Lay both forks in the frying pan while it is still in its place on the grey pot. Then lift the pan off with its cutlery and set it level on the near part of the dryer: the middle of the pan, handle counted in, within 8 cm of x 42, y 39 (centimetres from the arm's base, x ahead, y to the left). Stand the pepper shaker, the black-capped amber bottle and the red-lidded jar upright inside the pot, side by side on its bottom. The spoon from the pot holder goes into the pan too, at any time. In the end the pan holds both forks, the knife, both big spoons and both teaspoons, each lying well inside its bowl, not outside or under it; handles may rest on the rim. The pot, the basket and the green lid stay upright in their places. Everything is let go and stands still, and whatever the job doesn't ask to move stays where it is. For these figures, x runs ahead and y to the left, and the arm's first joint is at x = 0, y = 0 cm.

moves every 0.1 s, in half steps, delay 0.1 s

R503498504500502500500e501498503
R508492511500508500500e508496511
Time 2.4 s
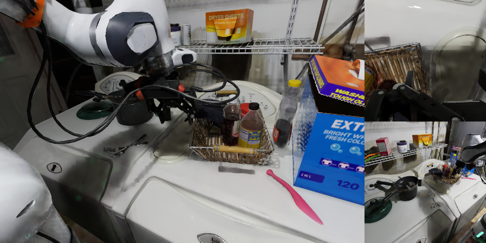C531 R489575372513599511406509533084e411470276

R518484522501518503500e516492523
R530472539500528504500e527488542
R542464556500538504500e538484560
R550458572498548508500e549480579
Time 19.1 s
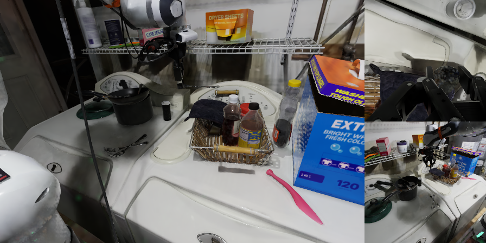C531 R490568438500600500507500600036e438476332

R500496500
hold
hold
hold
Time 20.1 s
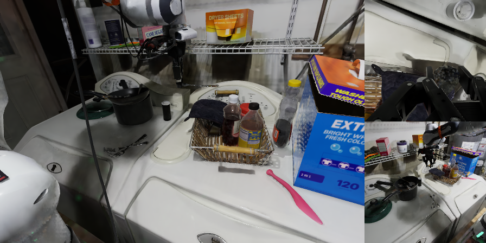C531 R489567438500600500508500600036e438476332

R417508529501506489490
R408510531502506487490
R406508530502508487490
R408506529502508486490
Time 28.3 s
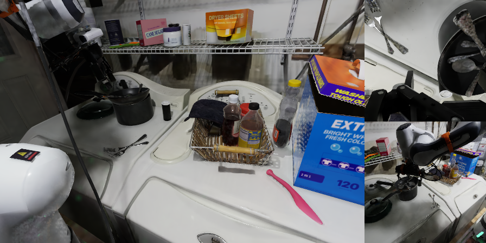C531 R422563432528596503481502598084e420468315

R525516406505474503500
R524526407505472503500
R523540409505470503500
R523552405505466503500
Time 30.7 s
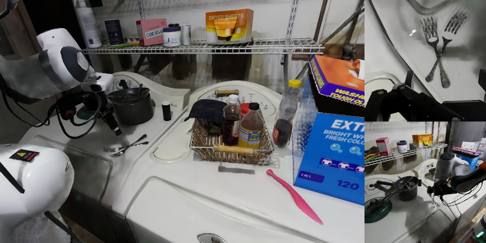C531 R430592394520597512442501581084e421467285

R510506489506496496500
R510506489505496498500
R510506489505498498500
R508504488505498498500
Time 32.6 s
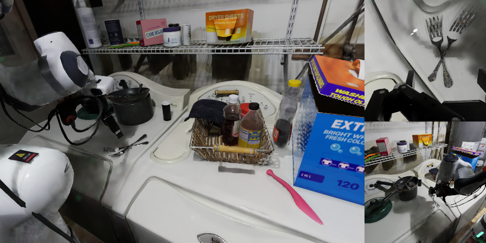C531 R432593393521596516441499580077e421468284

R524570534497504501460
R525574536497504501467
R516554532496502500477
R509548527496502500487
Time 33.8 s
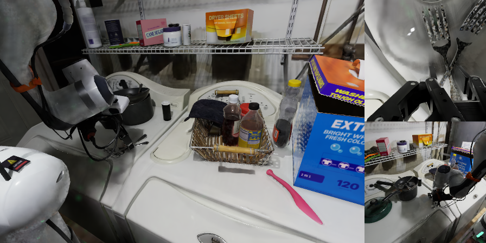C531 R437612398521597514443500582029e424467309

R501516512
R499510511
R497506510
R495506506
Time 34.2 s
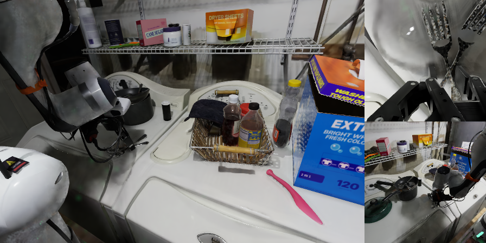C531 R438614399521597515443500582029e424468312

R495506506
R495506506
R495506506
R496506505
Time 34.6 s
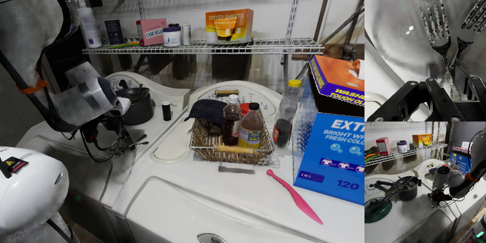C531 R438614400521597515443500582029e424468312

R497506501
R498506499
R497506496
R497506496
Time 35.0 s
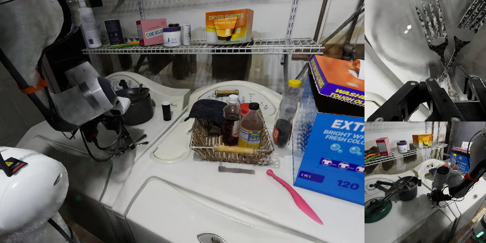C531 R437614400521597515442500582029e424468313

R497506496
R497506496
R497506496
R497506496
R497506496
R497506496500500500470
R497506496500500500470
R498506495497500501472
R503506490497500501482
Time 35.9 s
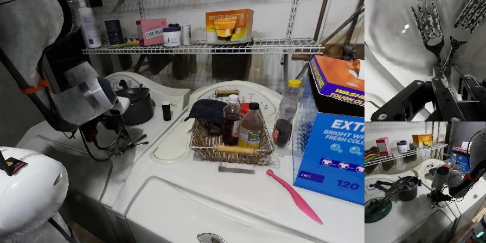C531 R437614401521596516442499582013e424468313

R504508487496500500490
R504508487496500500491
R504508487496500500491
R504508487
R504508487
R504506487
R504506487
R504492487
R502476487
R500442487
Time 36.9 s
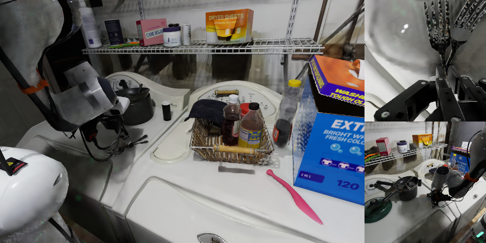C531 R437614402521596516442499582009e424468313

R500410487
R495380491
R495358496
R495368496505498498491
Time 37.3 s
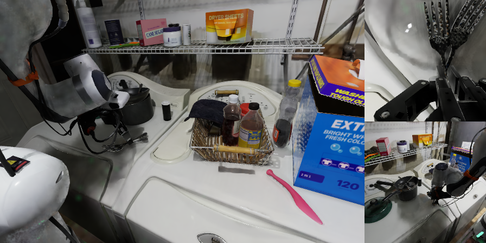C531 R437605401521597512443502582009e422467305

R496386494506498501491
R495420491
R495446491
R493464492
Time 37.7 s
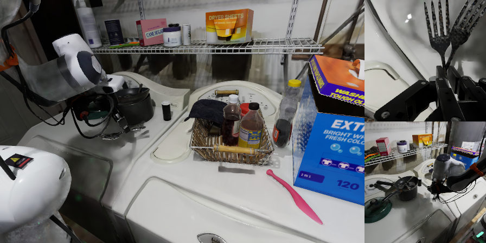C531 R437594401523596514444501583009e420467294

R493474492
R491474491
R492476494
R496478494
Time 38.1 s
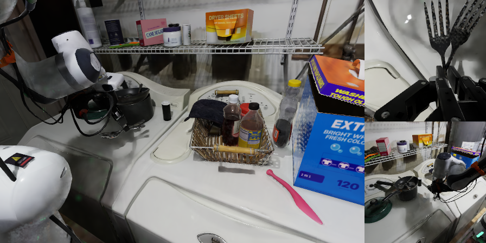C531 R437593400521597514443500582009e421467292

R498488495
R500496496
hold
R500504500
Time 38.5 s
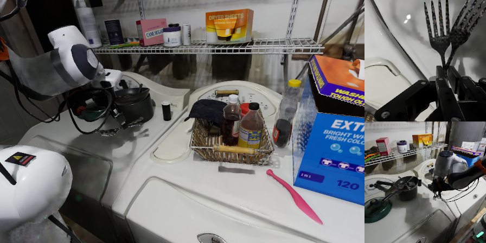C531 R436590400521597515443499582009e421467289

R501504503
R500504504
R500502504
R500502504
R500502504
R500502504
R500502504
R499496517500506500491
R496488531501514498491
R495472553501526498491
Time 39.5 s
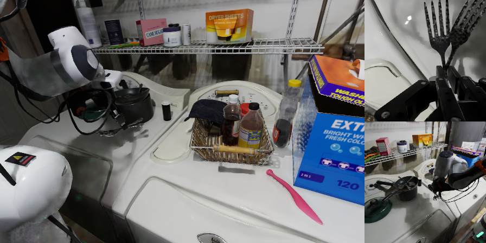C531 R436591400520597515443499582009e421467289

R493462565499538497491
R490448577499546497491
R490440586500552496491
R491436589498556495491
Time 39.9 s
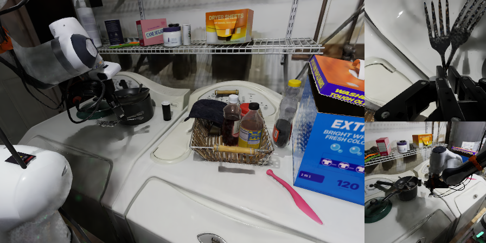C531 R435583409523597512460499592009e420467296

R493434590498558495491
R492436591497558496491
R491438593499558497491
R492442596499558497491
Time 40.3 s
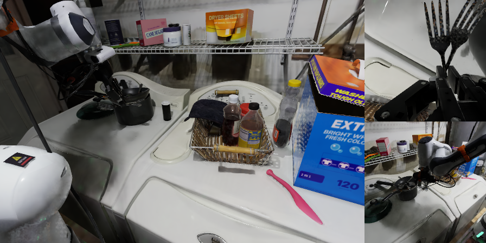C531 R434574419527596505483499599009e420467304

R491444598497558496491
R489450601497558496491
R488454605497558496491
R490470582498544499491
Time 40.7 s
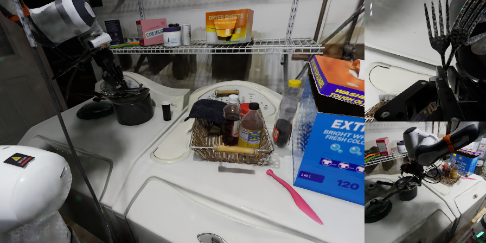C531 R432565432529596497513500599009e421469318

R490480586498542499491
R489484588499546497491
R486500598499546497491
R483516605499544497491
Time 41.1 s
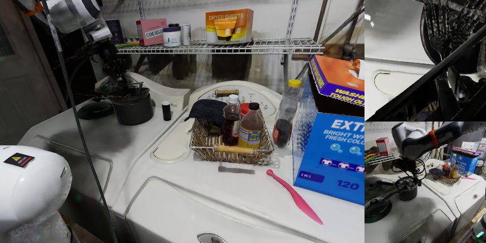C531 R431563442528596491530500595009e422474330

R484522590499534497491
R489544574499526497491
R492560563499522497491
R497546543500518496491
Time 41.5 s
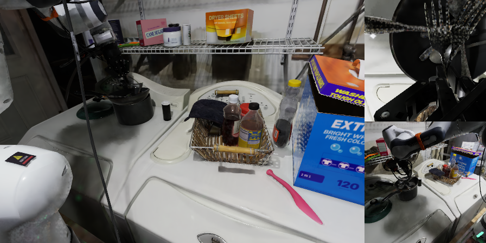C531 R429568453526596487543501590009e423481344

R501544529500512496491
R503540521501510494491
R504534515503508495491
R505532513505506494491
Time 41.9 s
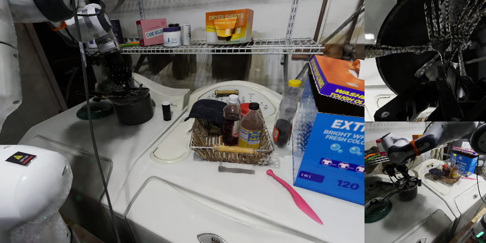C531 R428577456524596483547503588009e423486351

R506520516505504494491
R507508512505504494491
R508500511505504494514
R510494511506504492513
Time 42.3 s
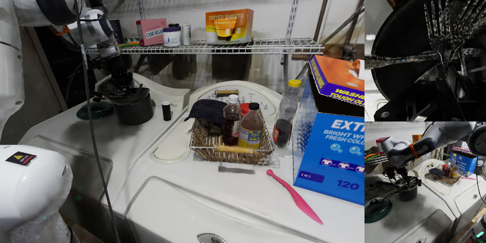C531 R428581456524595482548504588009e423488352

R509494513508504493513
R507494512508504493505
R506494510505502494500
R505496504
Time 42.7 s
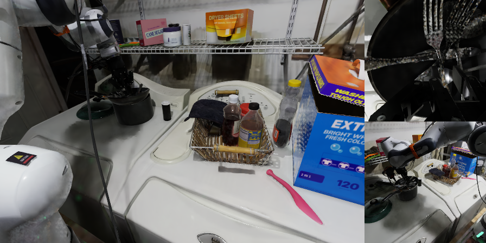C531 R428581458525595484549501587022e423488352

R504496502
hold
hold
hold
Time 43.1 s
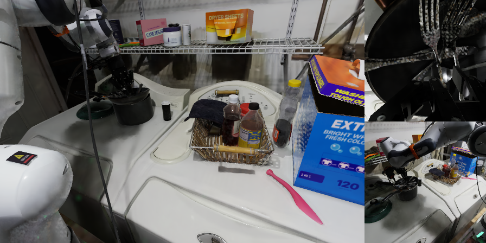C531 R429580458527595485549500587022e423487352

hold
R499484497
R499470497
R499444497
R499424493
R500426491495500502540
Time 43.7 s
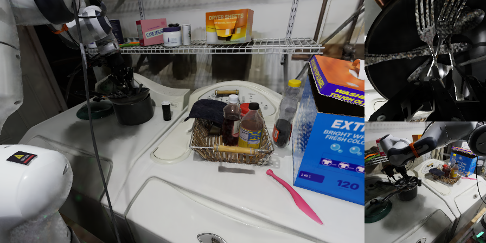C531 R429576459527595487550498587022e423487351

R499434488495498502540
R496462489494498504540
R494484488494496504540
R494498488491496505540
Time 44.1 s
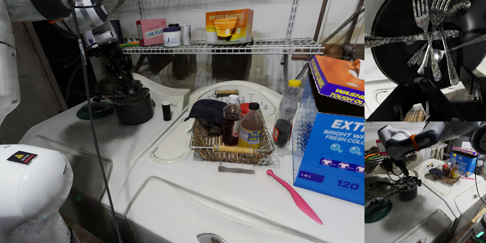C531 R430566459528595488550496586047e422485350

R494504488491496505532
R494504488491498505523
R494504490493498505514
R494502495494498504505
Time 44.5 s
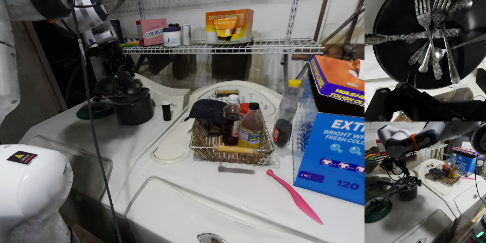C531 R430566459528595486550497587082e422485350

R495502497
R496504500
R495504502
R496504503
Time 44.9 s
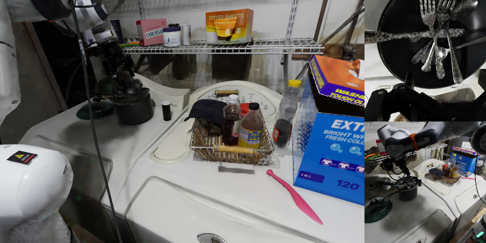C531 R429566458527595485549500587084e422486350

hold
hold
hold
hold
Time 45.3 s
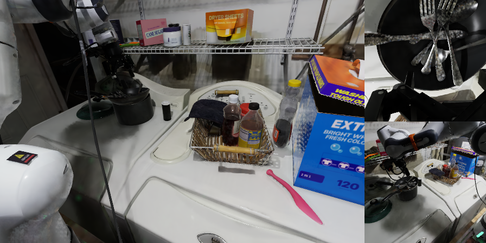C531 R429567458527595484549500587084e422486351

R478496500498490499500e491500500
R423494503492466498500e466506506
R354488503485438495500e434514513
R299484499478416490500e406522515
R289482492478412485500e396526513
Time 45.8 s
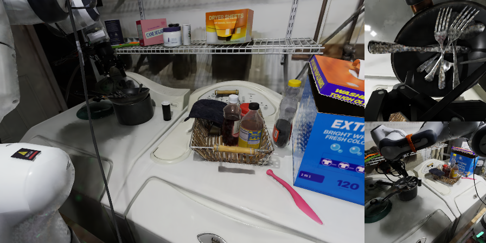C531 R411565458530594485526507596084e415487351

R341484495484428483500e416524509
R423490503491456487500e450518507
R493494514496480489500
R533496520499492493500
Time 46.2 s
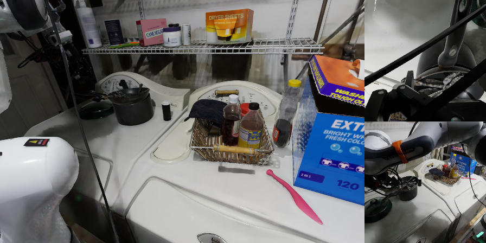C531 R387564454538592489498513599084e405489351

R540498519501498494500
R529498514
R517498510
R512498508
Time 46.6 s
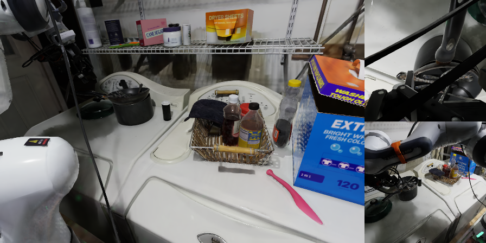C531 R390563456539591489497514599084e404490352

R506498505
R504500502
hold
hold
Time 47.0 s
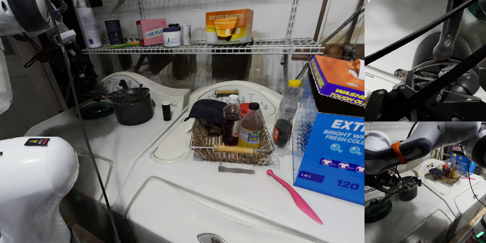C531 R391563457541591489497513599084e404490353

hold
R501514498501498494470
R503526499500498487470
R504554497500496471473
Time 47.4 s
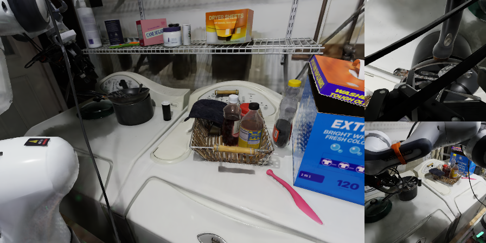C531 R392564457542590490496513599077e404491353

R503574495500496462483
R499566493502498468493
R503562493504500473500
R514550493504502478500
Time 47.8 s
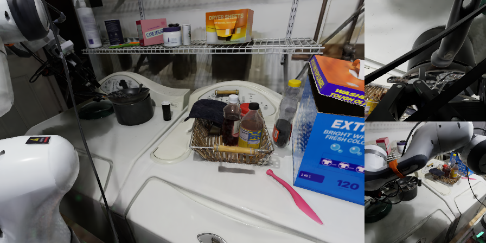C531 R392574458557582491495515599055e400495356

R521540492504502482500
R517528493503502488500
R515524492503502493500
R512522493506502496500
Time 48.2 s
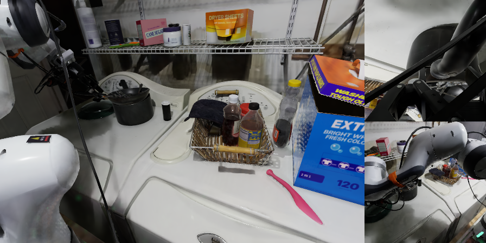C531 R394579457562578491496516599055e398498357

R512522493505502498500
R510524494507502499500
R509522495506500501500
R509524495506500501500
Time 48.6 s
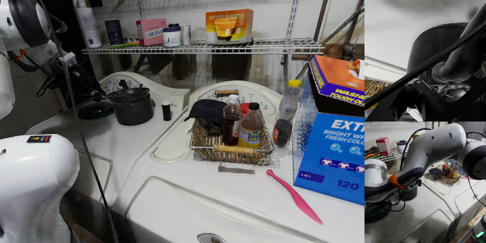C531 R396581457563577490497516599055e398498358

R509524495
R509522495506500501500
R506516496506500501500
R504512497506502501500
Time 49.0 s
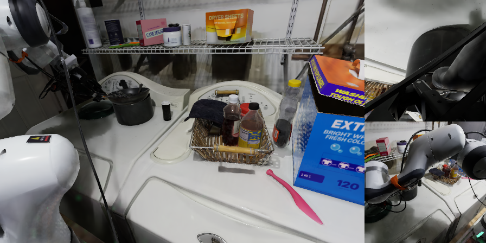C531 R397584457564576490496516599055e398498358

R502508496505502503500
R501508498505502503500
R501508498505500503500
R502506496
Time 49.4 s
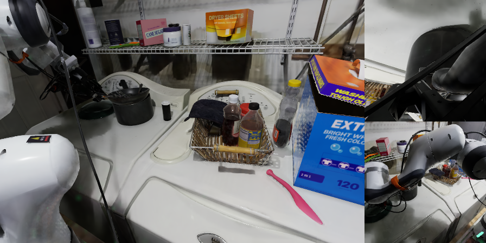C531 R397585457564577491497515599055e398498358

R503502495
R502496492
R501494494
R500494496
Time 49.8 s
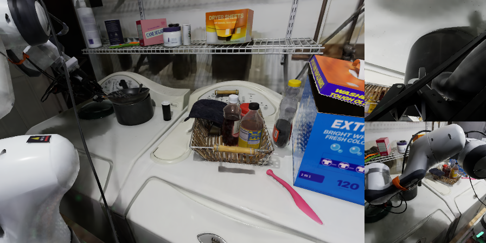C531 R397585457563577492496514599055e399497357

hold
hold
hold
R499504502
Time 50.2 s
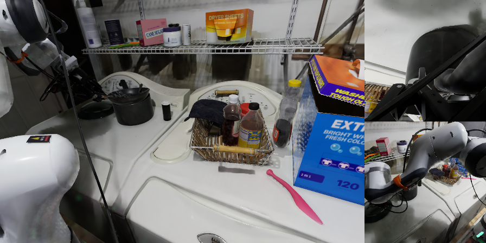C531 R397585456563577492496513599055e399496356

hold
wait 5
R499502502500502500460
R498502504500502500460
R498502504500500500460
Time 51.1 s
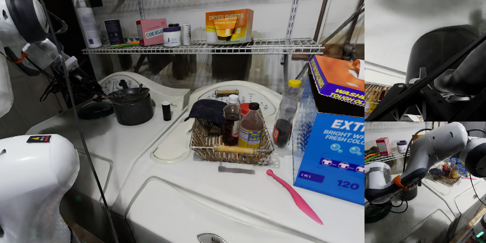C531 R397585456563577492496513599048e399496356

R497502501500500500460
R498502499500502500461
R498502499500502500461
R498502499500500500461
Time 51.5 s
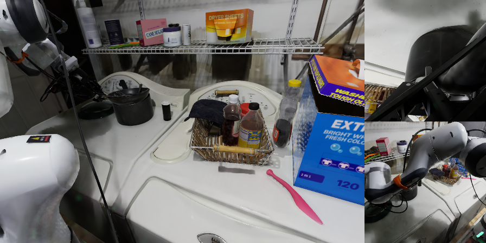C531 R397585456563577492496513599038e399496356

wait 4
R498484499
R496468498
R493438492508502497490
R489406486515500496490
R487392481516500494490
R489384472516500494490
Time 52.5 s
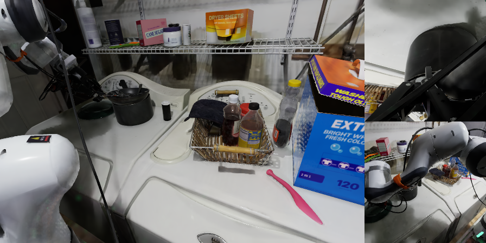C531 R396582457562578494497510599039e399495355

R500404471512498493490
R514424471507498490490
R521442475503498490490
R523452480503498490490
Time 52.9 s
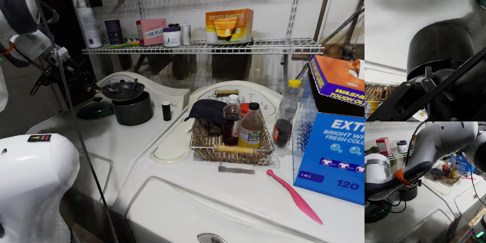C531 R392575456561579498497505600038e399491352

R524454483503498490490
R523450484503498490490
R519452487502498492490
R512460488503498495490
